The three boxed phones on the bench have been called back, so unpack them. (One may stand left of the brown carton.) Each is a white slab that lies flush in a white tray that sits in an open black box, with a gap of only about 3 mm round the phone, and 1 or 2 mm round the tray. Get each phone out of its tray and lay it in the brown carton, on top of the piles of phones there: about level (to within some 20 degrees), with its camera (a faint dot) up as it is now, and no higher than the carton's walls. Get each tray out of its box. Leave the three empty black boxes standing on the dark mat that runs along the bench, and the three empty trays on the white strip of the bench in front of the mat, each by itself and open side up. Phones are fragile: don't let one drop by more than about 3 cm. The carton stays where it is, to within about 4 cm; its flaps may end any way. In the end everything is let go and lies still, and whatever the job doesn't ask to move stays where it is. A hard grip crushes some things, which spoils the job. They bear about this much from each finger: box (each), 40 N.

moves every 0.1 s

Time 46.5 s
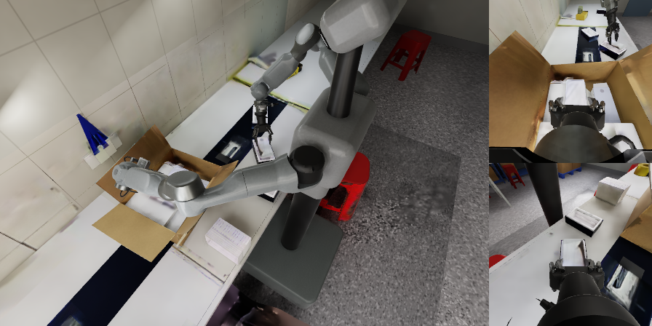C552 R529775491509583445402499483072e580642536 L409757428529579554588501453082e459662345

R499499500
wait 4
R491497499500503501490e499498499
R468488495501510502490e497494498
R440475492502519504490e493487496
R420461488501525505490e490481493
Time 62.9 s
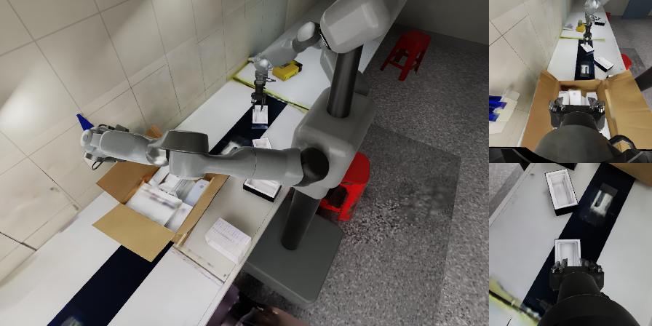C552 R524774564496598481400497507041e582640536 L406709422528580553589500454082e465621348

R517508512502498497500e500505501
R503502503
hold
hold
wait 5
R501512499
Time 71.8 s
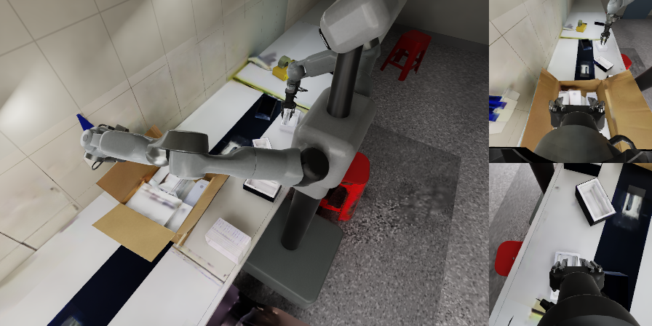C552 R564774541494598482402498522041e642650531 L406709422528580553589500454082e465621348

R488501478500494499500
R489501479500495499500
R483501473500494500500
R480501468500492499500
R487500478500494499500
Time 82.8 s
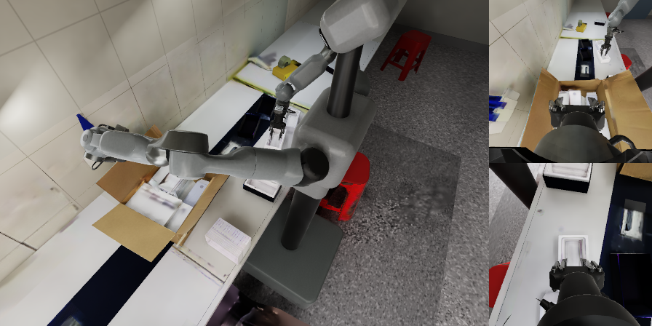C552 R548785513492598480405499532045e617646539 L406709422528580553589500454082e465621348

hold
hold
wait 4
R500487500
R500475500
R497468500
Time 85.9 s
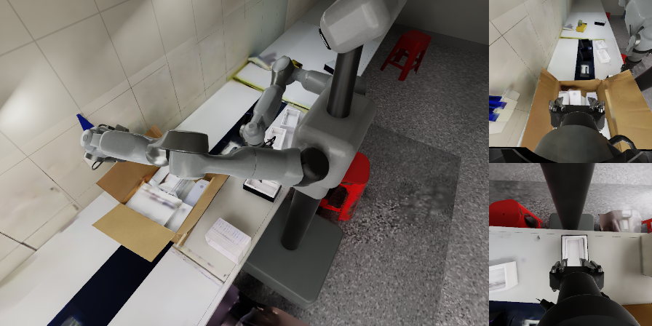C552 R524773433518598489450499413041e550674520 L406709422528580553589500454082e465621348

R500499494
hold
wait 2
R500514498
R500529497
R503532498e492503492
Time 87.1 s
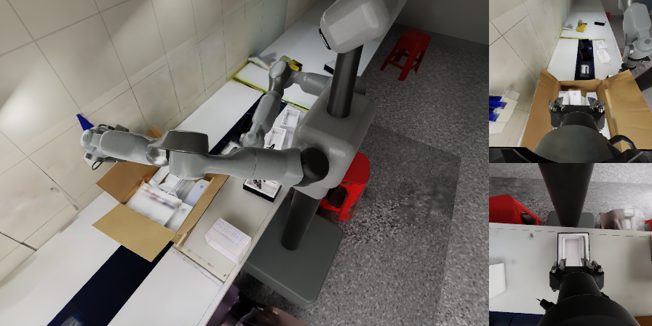C552 R524785432518598489451499413055e547676517 L406709422528580553589500454082e465621348

R500501500500500500525
R500501500500500500515
R500501500500500500515
R500500500500500500515
R500493502500501500515
R500485503500502500515
R502488512500507500515
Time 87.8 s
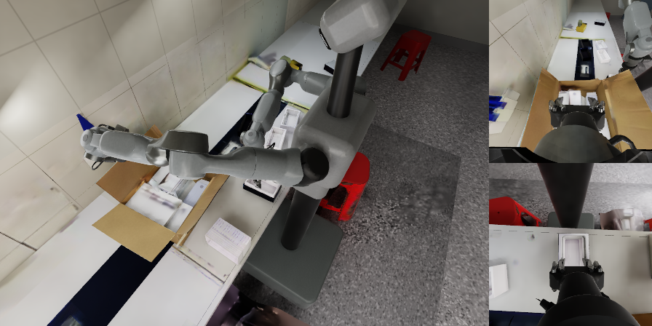C552 R524782433518598488449499414060e548675518 L406709422528580553589500454082e465621348

R503494519500512500515e516486517
R505499524500514500515e520486520
R504499526501514500515
R504499526500514500515
R502499525500514500515
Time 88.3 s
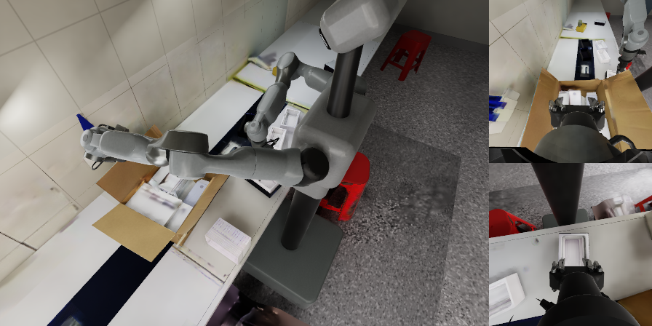C552 R526782443514598484430499429060e558671526 L406709422528580553589500454082e465621348

R500499525500515499515
R497498524500515500515
R494498525500515500515
R493498525500514500515
R490499526500515500515
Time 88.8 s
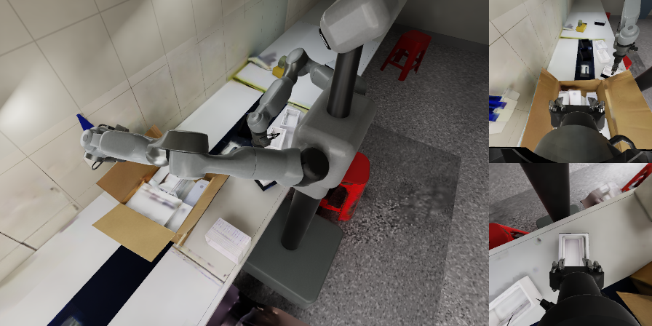C552 R524781454510598481414499448060e569670532 L406709422528580553589500454082e465621348

R488499526500515500515
R486499526500515500515
R485499526500515500515
R482499527500515500515
R480499527500515500515
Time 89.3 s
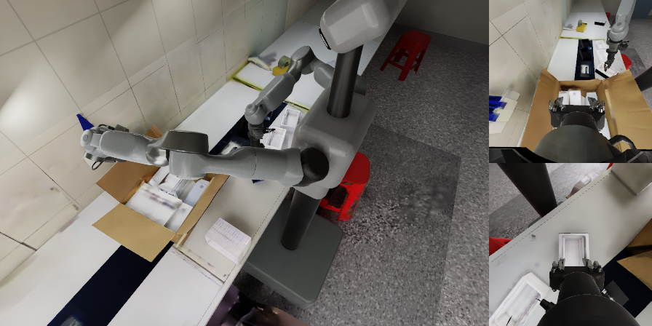C552 R517781466506598479404499472060e576669535 L406709422528580553589500454082e465621348

R478500527500515501515
R477500526500515501515
R476499527500515500515
R473499527500514500515
R483499517500508500515
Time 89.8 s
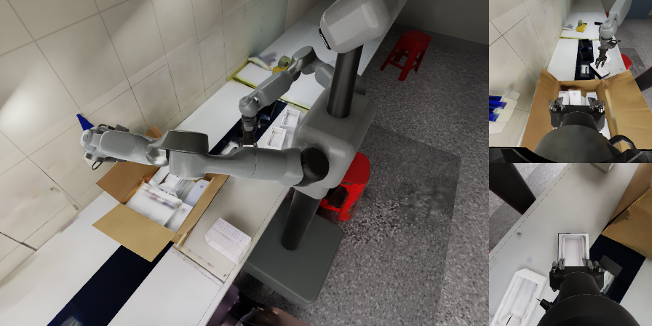C552 R505781479500598479400499495060e578670535 L406709422528580553589500454082e465621348

R482499515500508500515
R476499518500511500515
R480499516500509501515
R480499514500508501515
R476499517499510500515
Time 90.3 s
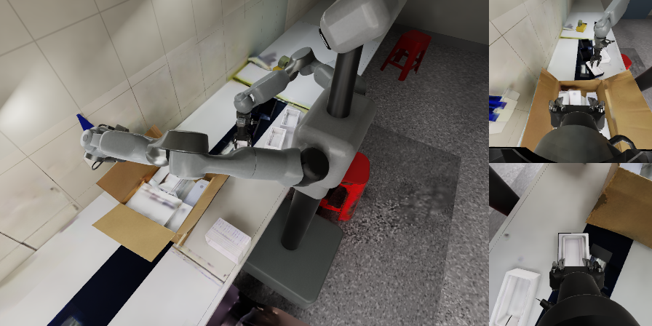C552 R496781487497598479401499511060e576671534 L406709422528580553589500454082e465621348

R478498515500508500515
R477499515500508500515
R473499516499510500515
R477498514500508500515
R480495512500507500515
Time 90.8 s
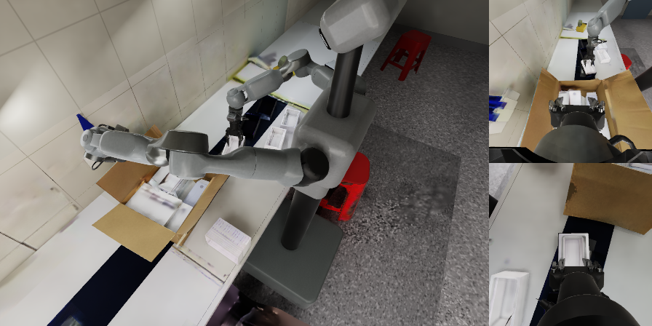C552 R484781496494598480403499526060e571672532 L406709422528580553589500454082e465621348

R480493511499507500515
R480492512500506500515
R488477506500503500515
R495462500500501500515
R496471499500500501515
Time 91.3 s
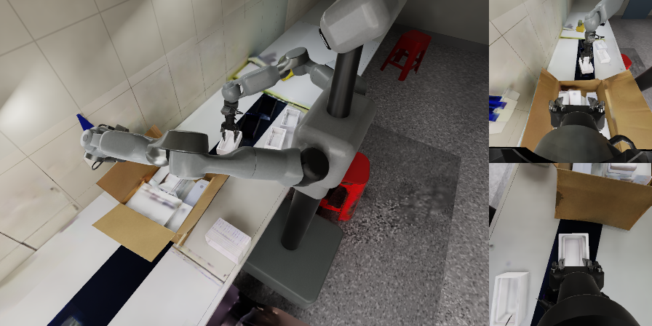C552 R479772499493598481405499532060e568669532 L406709422528580553589500454082e465621348

R498488500499500501515
R502498500499500500515
R502499500500500500515
R501499499500500500515
R501499499500500500515
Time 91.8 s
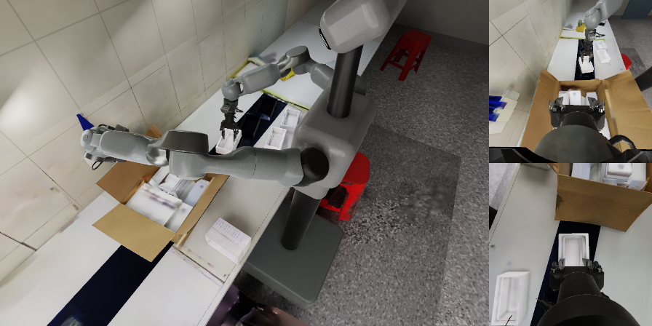C552 R478771499492598481405499532060e569668532 L406709422528580553589500454082e465621348

R501499500500500500515
R500499500500500500515
R500499500500500500515
R500499500500500500515
R512500491500500500515
R524500483500500500515
R530500478499500500515
R520501487499500500515
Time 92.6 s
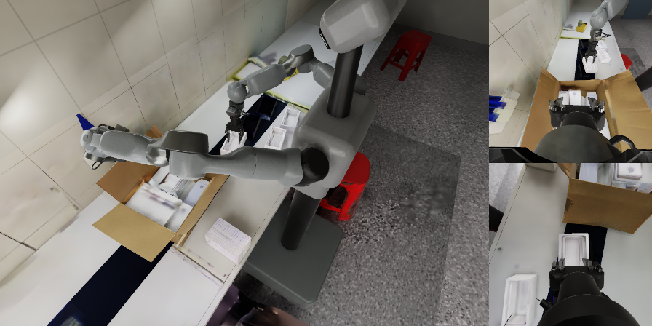C552 R487770493492598481405499532060e575668535 L406709422528580553589500454082e465621348

R520501487499500500515
R525500483500500500515
R532501477500499500515
R522501484500499500515
R524502485500500500515e510493504
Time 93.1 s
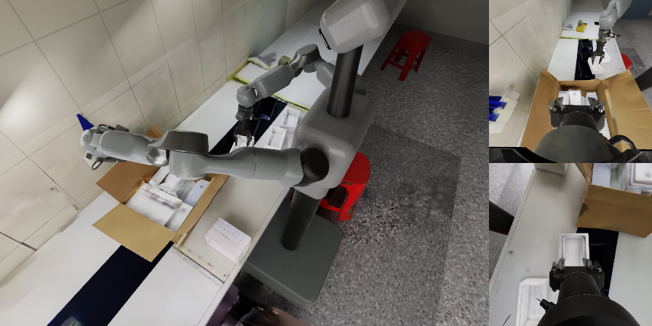C552 R497770485492598480405498532060e582668537 L406709422528580553589500454082e465621348

R527501482500500500515e512492504
R533501479500499499515
R521500486500500500515
R523505484499500500515
R527509481499500500515
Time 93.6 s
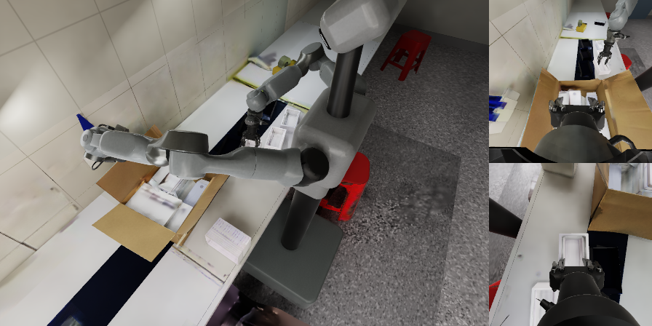C552 R507771478491598481405497532060e587667538 L406709422528580553589500454082e465621348

R532511478499500499515e493470502
R522507489501499499515e490473500
R512510496502498499515
R506516495501499500515
R508519494500500499515
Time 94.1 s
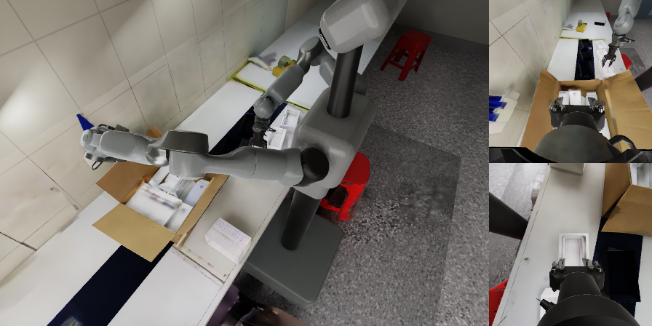C552 R517777471491598481405498532060e585660538 L406709422528580553589500454082e465621348

R507517495500500499515e490497498
R505513497500500500515e488492498
R503509499500499500515
R500508500500499500515
R499508500500500500515
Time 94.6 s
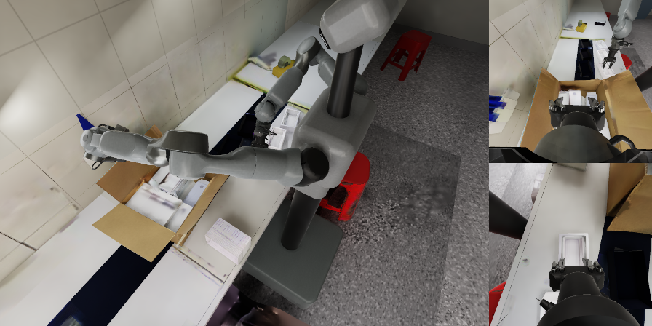C552 R518782469492598480405498532060e582659538 L406709422528580553589500454082e465621348

R500508500500500500515e488492497
R501507500500500499515e485488496
R500506502502499499515
R498505501501499500515
R500504500500500500515
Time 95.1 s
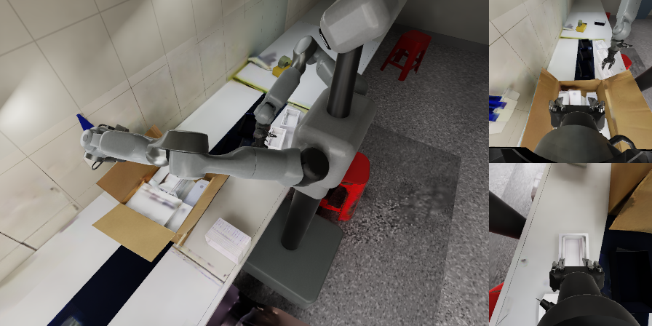C552 R518785469492598480405499532060e578657537 L406709422528580553589500454082e465621348

R500503501500500500515e495495499
R500502500500500500480e495494498
R499500501501500500480
R499500501500500500484
R500501500500499500495
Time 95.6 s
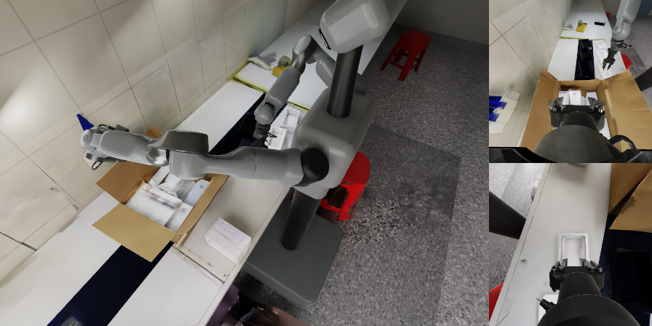C552 R519785469492598480405499532041e577656536 L406709422528580553589500454082e465621348

hold
R500500500
R500500500
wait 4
R500484500
R500469500
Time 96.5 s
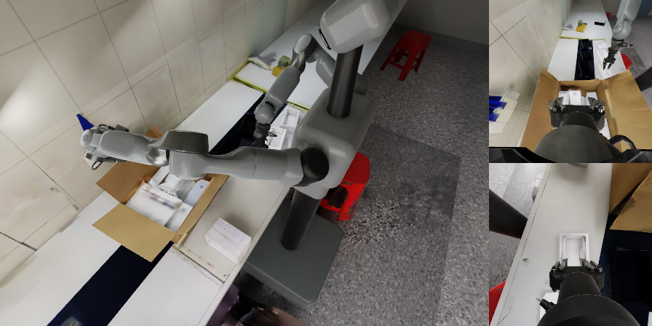C552 R519782469493598480405500532041e577653536 L406709422528580553589500454082e465621348

R498458500
R497456500e507461499
R498456502500500501540e506457497
R498458506501499501540
R499459505500500501538
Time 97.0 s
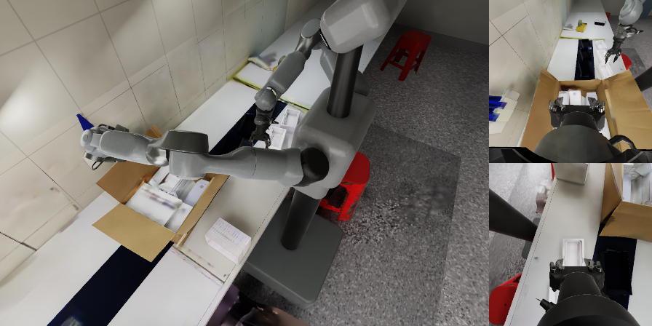C552 R519762470493598480405500531076e582638536 L406709422528580553589500454082e465621348

R499459505500501501519e515463495
R498474503500500501508e507472494
R498490504
hold
hold
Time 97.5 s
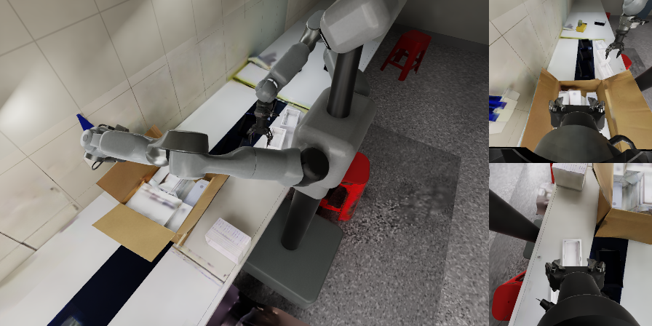C552 R519753471492598480405499532089e585630535 L406709422528580553589500454082e465621348

hold
hold
hold
hold
hold
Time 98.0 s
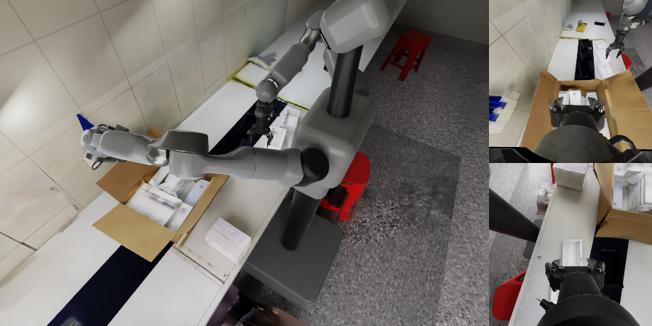C552 R519753471493598480405499532089e585629535 L406709422528580553589500454082e465621348

hold
hold
hold
hold
hold
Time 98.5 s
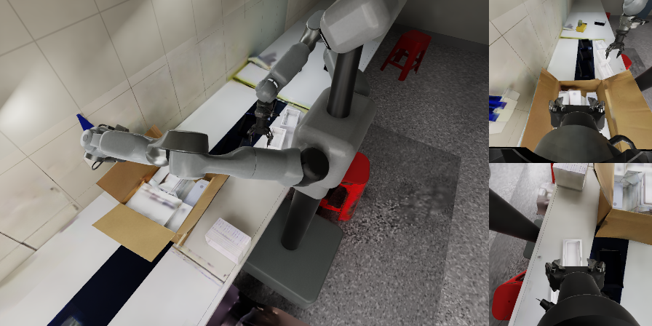C552 R519753471493598480405499532089e585629535 L406709422528580553589500454082e465621348

done
